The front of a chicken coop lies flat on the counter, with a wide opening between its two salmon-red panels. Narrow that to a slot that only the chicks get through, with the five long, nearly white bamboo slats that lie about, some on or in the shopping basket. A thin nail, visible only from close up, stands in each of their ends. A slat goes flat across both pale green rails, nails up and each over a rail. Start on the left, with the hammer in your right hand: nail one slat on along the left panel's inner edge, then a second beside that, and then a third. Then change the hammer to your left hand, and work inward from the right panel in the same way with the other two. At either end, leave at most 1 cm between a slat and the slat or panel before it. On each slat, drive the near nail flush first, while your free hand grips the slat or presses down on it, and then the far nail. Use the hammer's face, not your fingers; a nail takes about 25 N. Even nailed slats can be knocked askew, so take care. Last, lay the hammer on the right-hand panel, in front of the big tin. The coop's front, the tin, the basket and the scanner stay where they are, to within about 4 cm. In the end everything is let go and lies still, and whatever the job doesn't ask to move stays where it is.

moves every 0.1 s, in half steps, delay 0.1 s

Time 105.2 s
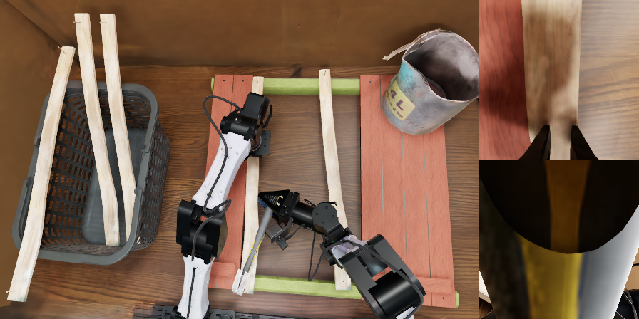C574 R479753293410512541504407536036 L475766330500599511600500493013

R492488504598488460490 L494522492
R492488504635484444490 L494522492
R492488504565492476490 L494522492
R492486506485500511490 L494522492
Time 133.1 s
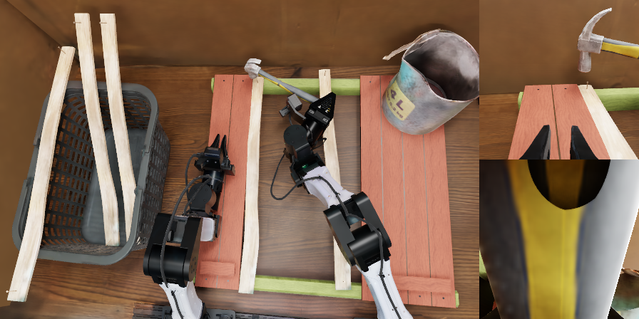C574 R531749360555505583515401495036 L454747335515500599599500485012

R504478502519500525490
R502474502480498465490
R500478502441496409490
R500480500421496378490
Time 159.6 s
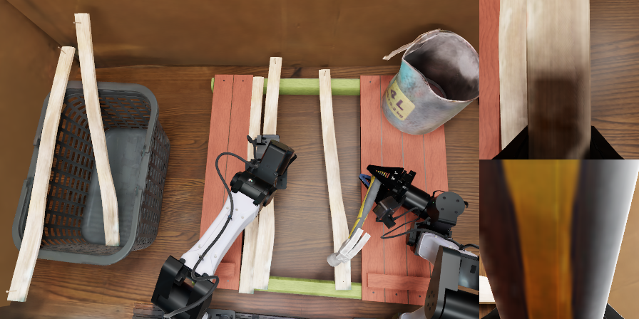C574 R544738306417501555527413542036 L487754313501590544600502494034

L507552488496494500490
L503550488
L501548486
L499542486
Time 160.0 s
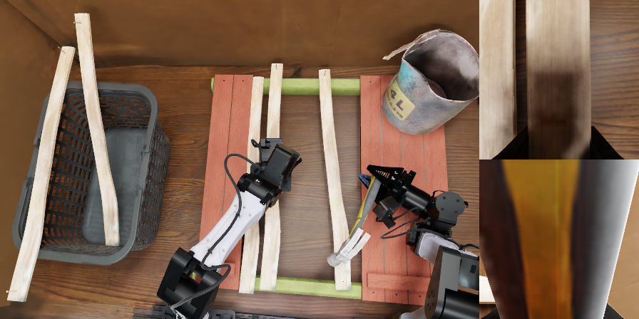C574 R544738306417501555527413542036 L489760312501590544600501496034

L497536488
L495528488
L493530488
L493532488
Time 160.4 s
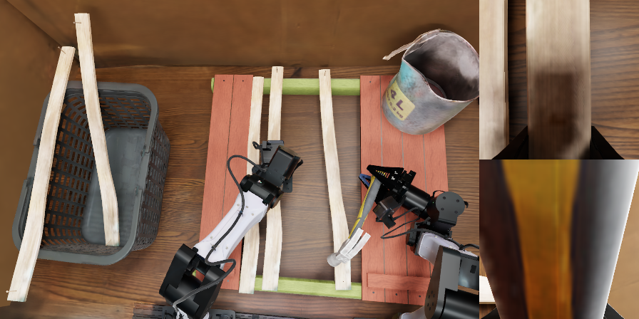C574 R544738306417501555527413542036 L489762312501590544600501496034

L493536488
L493532488
L491526488
L493520490
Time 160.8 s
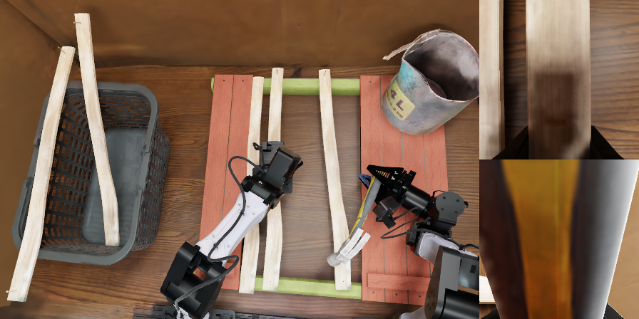C574 R544738306417501555527413542036 L489764312501590543600501496034

L493518490
L493518490
L493518490
L493516490
L494508494
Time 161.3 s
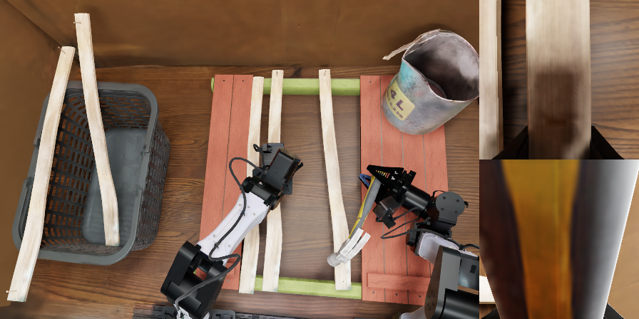C574 R544738306417501555527413542036 L489766311500590543600502496034

L496504498
hold
hold
hold
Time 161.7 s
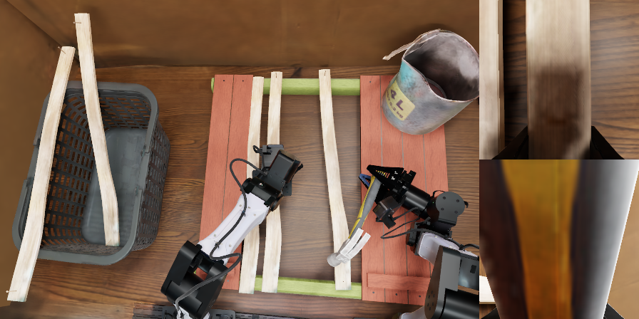C574 R544738306417501555527413542036 L488766311499590543600502496034

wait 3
L502502500
L502506498
L502514498
L502524496
L500524498
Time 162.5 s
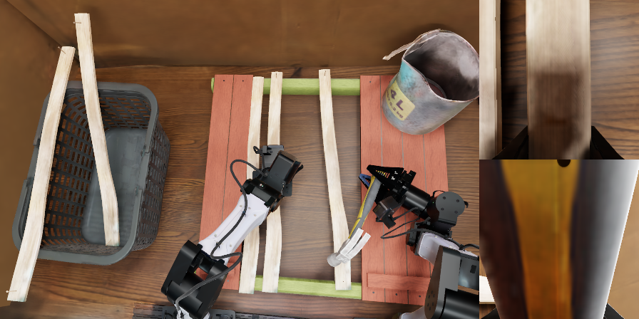C574 R544738306417501555527413542036 L489768311500590544600502496034

L498522496
L498512498
L500506500
L500502500500500500514
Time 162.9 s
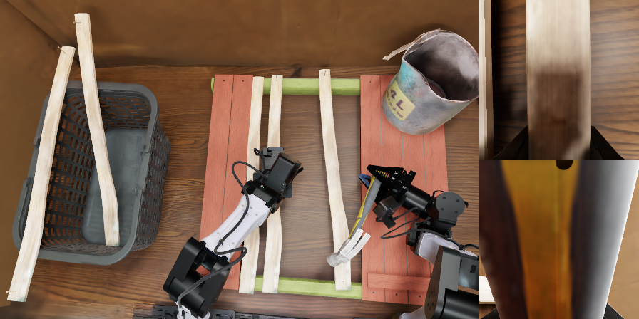C574 R544738306417501555527413542036 L489771310500590543600502496034

L500502500500500500510
L500502500500500500508
hold
hold
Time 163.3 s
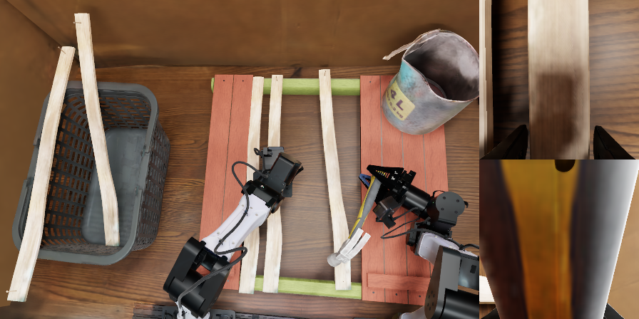C574 R544738306417501555527413542036 L489770311500590544600502496044

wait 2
L500486498
L500470498
L502456500500500506500
L509436510504500508500
L515434517511500517500
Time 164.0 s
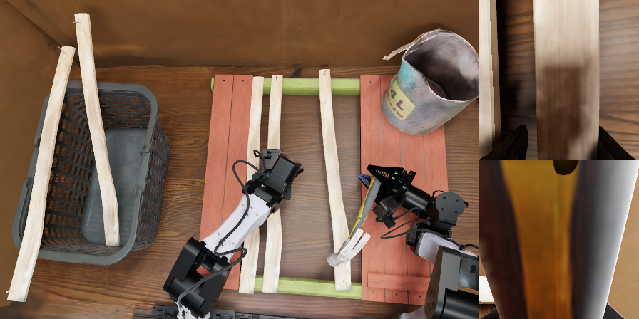C574 R544738306417501555527413542036 L488769308495592539600507496044

L515444521513500523500
L515458519512500531500
L511472517510498535500
L509478517510496537516
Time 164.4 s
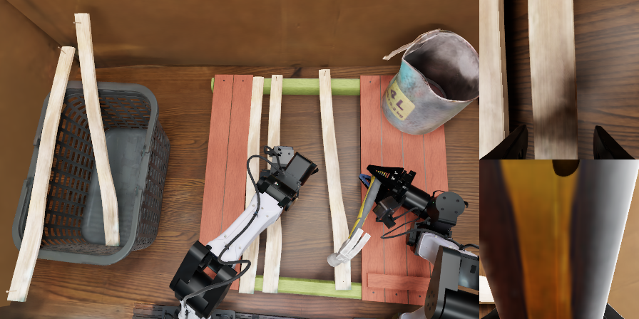C574 R544738306417501555527413542036 L491764308482589541597523493044

L509476517512496537516
L503486520511496523526
L497496520511496511519
L481510517508496506509
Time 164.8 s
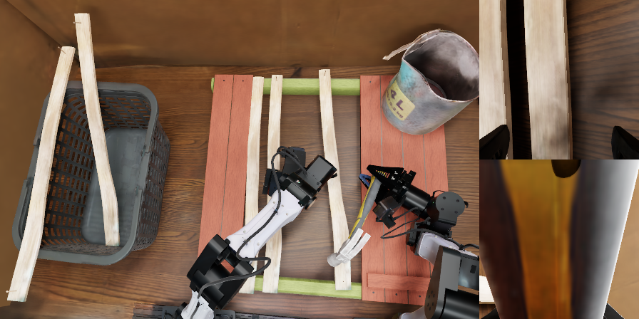C574 R544738306417501555527413542036 L492764308469585543593537494078

L473520516506498502500
L454520507
L440508506
L436490510
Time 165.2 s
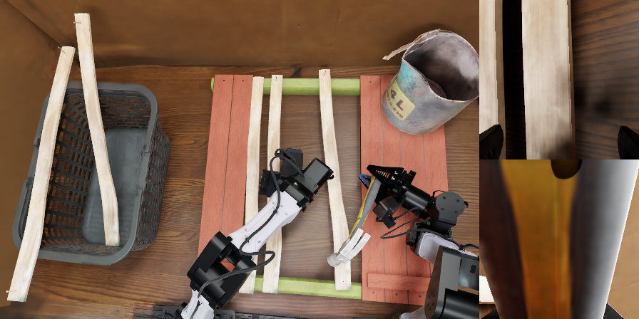C574 R544738306417501555527413542036 L488770309468584544592538495078

L445474511
L440476510
L442480509
L456478509
